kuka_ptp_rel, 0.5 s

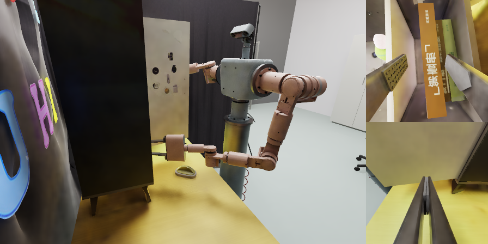R joints -20 44 -15 -45 -6 -82 59, 431 -365 246, 0 94 -34, 100 0 0, 0. L joints -91 -97 138 -77 101 20 -5, 564 5 238, 87 -49 -7, -3 8 -100, 67. Camera 718 923 724, -32 -88 -34, -94 34 0

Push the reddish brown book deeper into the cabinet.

L: PTP_REL {A1 -6.78, A2 -3.21, A3 4.29, A4 2.70, A5 -22.05, A6 5.46, A7 17.51}
L: GRIP(59.9)
